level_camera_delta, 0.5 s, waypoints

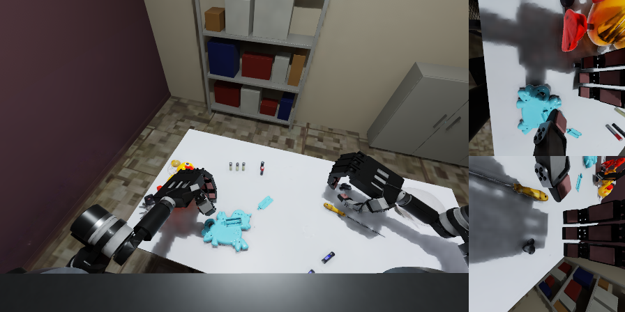R 377 656 382, -93 32 -17, -16 5 99, 36, tips -22 93 159, -33 127 156, -38 150 134, -35 168 107. L -90 667 323, 95 28 16, 32 -72 -62, 76, tips -27 -96 159, -10 -176 184, -16 -199 159, -10 -212 125. Base. Camera 738, 0 77 64, 100 0 0

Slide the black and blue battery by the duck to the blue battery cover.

R500500500500500500499t500500500i500500500m500500500r500500500 L540499530499452495499t500500500i500500500m500500500r501501499 B500500500
